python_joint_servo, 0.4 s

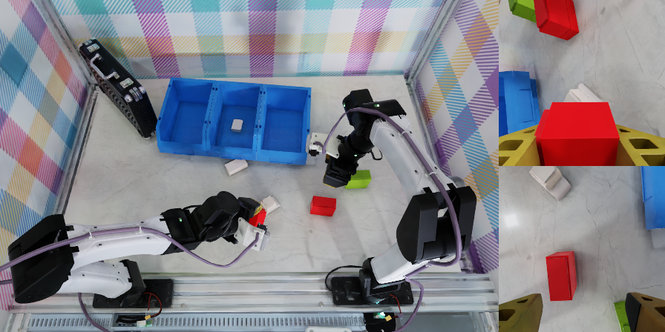R joints 9 89 78 -75 -20 -67, 270 -202 162, 0 35 -94, 97 -22 -8, 59. L joints -64 73 34 -1 -5 61, 168 -11 110, 40 -65 -64, -67 27 -69, 42. Camera -165 -12 950, 50 1 -87, -1 -100 -2
right.servo_j([0.164, 1.548, 1.353, -1.303, -0.349, -1.161])
right.gripper.move(0.059)
left.servo_j([-1.119, 1.275, 0.594, -0.011, -0.080, 1.067])
left.gripper.move(0.042)

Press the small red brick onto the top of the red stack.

right.servo_j([0.312, 1.582, 1.404, -1.368, -0.544, -1.208])
left.servo_j([-0.960, 1.163, 0.509, 0.164, 0.195, 1.361])
left.gripper.move(0.000)
